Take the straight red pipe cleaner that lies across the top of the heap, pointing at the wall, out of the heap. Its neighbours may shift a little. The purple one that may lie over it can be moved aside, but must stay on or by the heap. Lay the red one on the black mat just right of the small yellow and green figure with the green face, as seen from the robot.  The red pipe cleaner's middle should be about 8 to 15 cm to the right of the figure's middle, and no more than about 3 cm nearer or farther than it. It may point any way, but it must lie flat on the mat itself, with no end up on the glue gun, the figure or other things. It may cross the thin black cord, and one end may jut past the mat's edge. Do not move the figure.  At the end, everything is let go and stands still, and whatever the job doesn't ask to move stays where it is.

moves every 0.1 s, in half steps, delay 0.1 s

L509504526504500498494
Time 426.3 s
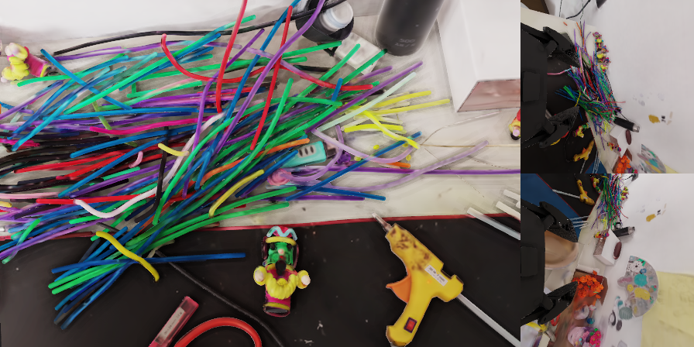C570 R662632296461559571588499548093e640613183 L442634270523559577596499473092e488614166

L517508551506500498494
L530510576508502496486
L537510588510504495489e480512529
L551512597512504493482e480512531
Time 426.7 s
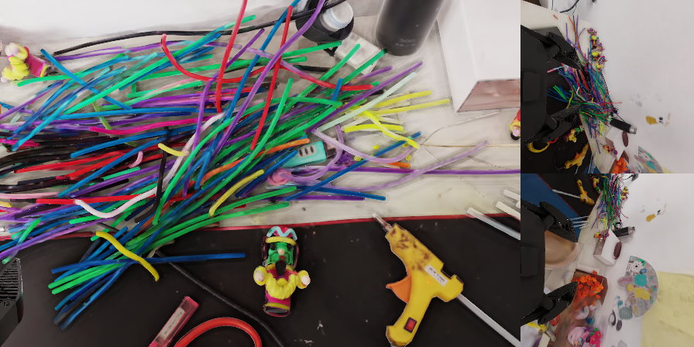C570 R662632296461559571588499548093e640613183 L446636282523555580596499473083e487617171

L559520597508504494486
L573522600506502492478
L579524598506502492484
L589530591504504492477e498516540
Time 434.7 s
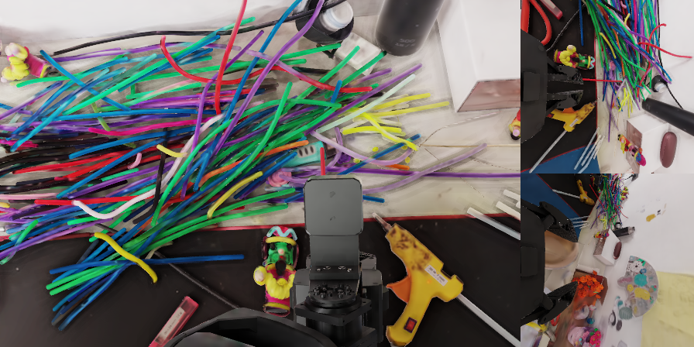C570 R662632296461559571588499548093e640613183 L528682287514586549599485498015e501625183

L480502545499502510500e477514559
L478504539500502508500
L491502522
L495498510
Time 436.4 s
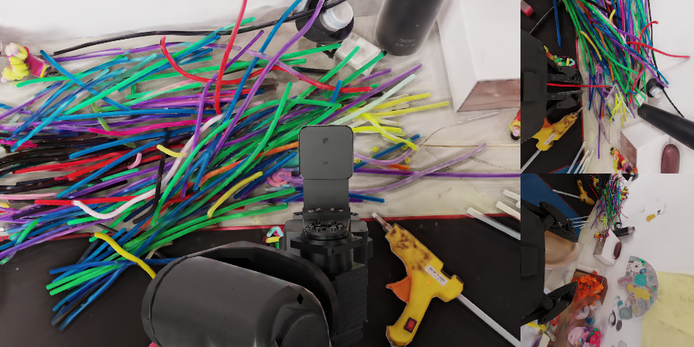C570 R662632296461559571588499548093e640613183 L524688299509587549600490498015e495628196

L500510504500500502495
L502504500500500500495
L502500500500500500493e474496507
L502500500500500500495e474496507
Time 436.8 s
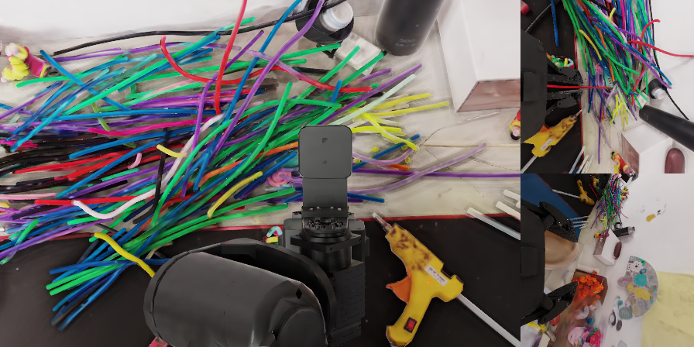C570 R662632296461559571588499548093e640613183 L524689300509587549600491498010e492627197

L496504500500502502495
L500502500500502500495
hold
hold
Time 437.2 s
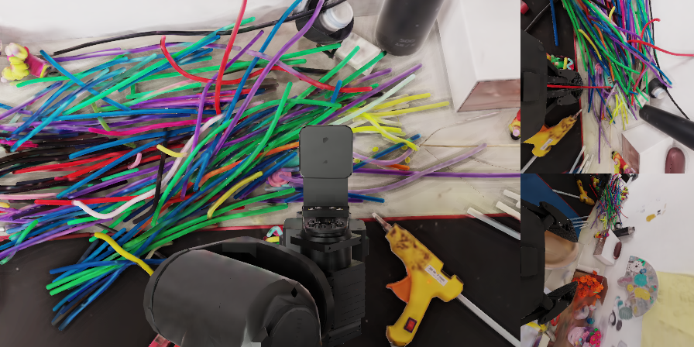C570 R662632296461559571588499548093e640613183 L524690300509587549600491497003e489627198

hold
L500500500500500500505
hold
hold
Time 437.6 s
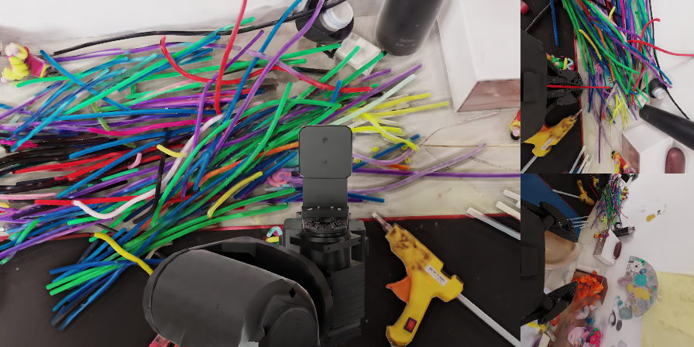C570 R662632296461559571588499548093e640613183 L524690300509587549600491497003e489627198

L500490496
L502482494
L509480484498498500500
L515484473e491496489
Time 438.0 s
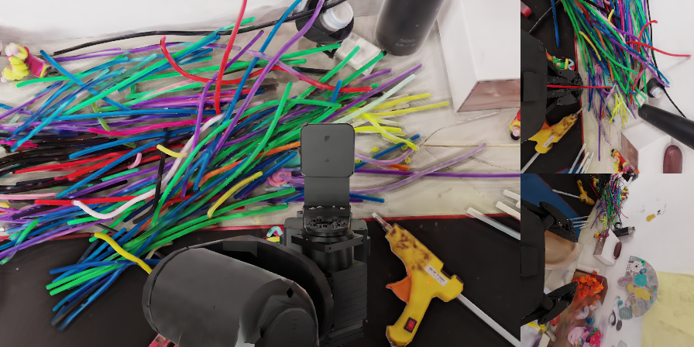C570 R662632296461559571588499548093e640613183 L524687299509587549600492497003e489627197

L526490463496496498500e483494481
L524498455496496502500
L533500450494496500500
L535498450494496498500
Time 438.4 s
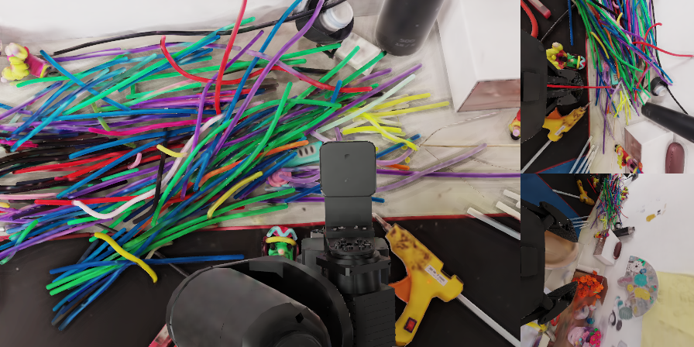C570 R662632296461559571588499548093e640613183 L528685292507588547600492501003e489626194

L530502458e489492477
L524506461496498498500e477492483
L514516469
L513522477
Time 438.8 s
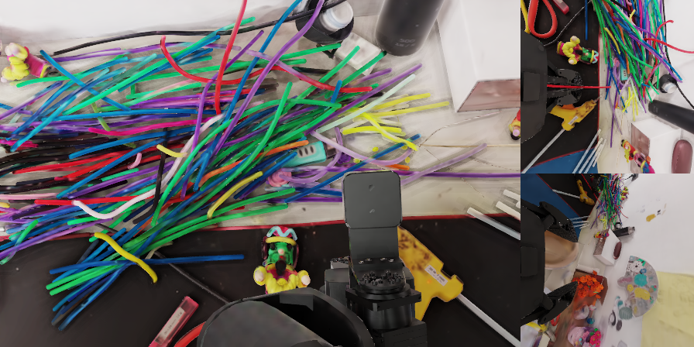C570 R662632296461559571588499548093e640613183 L533686284506589545600491504003e489625189

L507522482
L505518484e478494497
L502510492e482496503
L500504496
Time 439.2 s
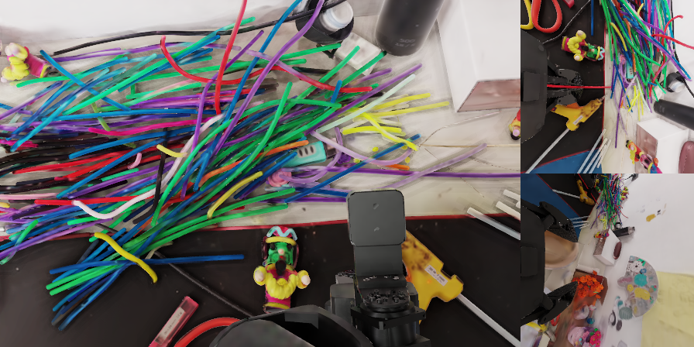C570 R662632296461559571588499548093e640613183 L534689282507589544599491504003e487624188

hold
hold
hold
L500500500500500502514
L500500500500500500513
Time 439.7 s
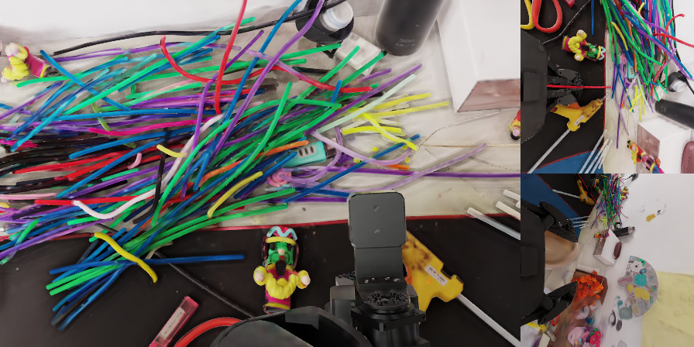C570 R662632296461559571588499548093e640613183 L534690281506590544600491503004e486624188

L502488500500500500511
L498476498
L494462500e488498503
L488456499e484498505
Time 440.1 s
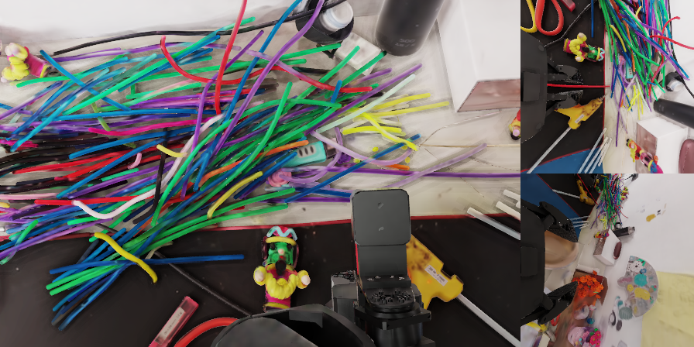C570 R662632296461559571588499548093e640613183 L535686281507590544600491503016e486624188

L479452509
L475448515
L471448520
L471448522
